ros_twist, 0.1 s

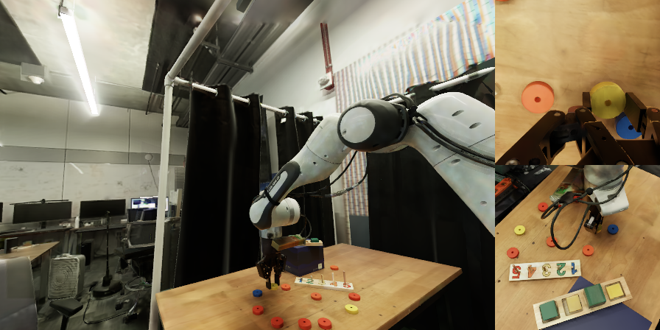R 631 104 44, 1 1 -100, -19 98 1, 35. Camera -62 505 381, 90 -42 14, -41 -91 -5

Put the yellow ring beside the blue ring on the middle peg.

twist: {linear: {x: -0.015, y: -0.134, z: 0.037}, angular: {x: 0.01, y: 0.00, z: 0.39}}
gripper: {position: 0.000}
